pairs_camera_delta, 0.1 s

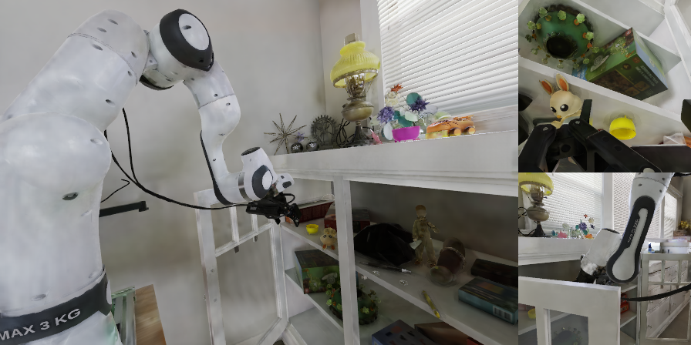R 115 204 828, 42 80 42, -77 6 64, 84. Camera -7, -9 -99 -7

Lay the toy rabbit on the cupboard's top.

position x=+46 y=+6 z=+16 rotation rx=+1.9 ry=-0.7 rz=-5.9 grip=-1
